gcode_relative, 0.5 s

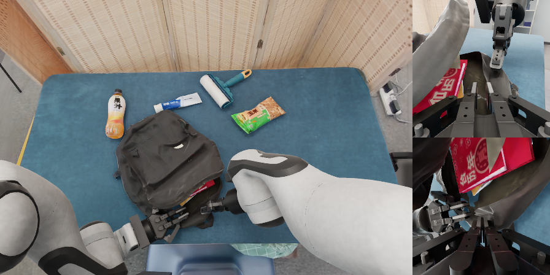R 308 9 61, -15 74 -66, 12 -65 -75, 1. L 295 91 46, 50 -82 -27, -86 -52 1, 12. Camera 220 -11 863, 39 3 -92, 3 -100 -2

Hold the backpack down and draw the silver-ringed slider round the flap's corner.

T1 G91 G1 X0.1 Y0.0 Z0.0 A0.0 B0.0 C0.0 S0.1
T2 G91 G1 X-0.3 Y0.1 Z-0.1 A0.1 B0.1 C0.0 S0.1
